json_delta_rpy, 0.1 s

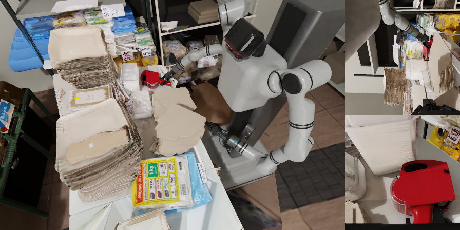R 254 -479 28, 58 -29 -76, -45 -89 -1, 65. L 164 42 157, 53 -85 4, -1 -5 -100, 2. Camera 503 510 957, -19 -57 -80, -95 31 0

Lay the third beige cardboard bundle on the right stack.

{"left": {"position": {"x": -1.9, "y": -22.3, "z": 0.1}, "rotation": {"roll": 0.0, "pitch": 1.2, "yaw": -5.9}, "grip": 0.00}}
